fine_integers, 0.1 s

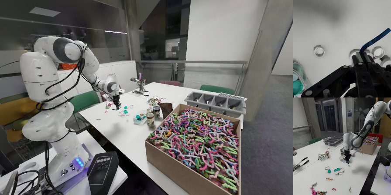R 453 185 135, 0 7 -100, 6 100 7, 4. Camera 6 -647 641, 66 63 -41, 66 -74 -7
45263,18506,13535,-874,-31375,-1142,445

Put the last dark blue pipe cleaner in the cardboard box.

45042,8649,17982,1988,-31360,45,4
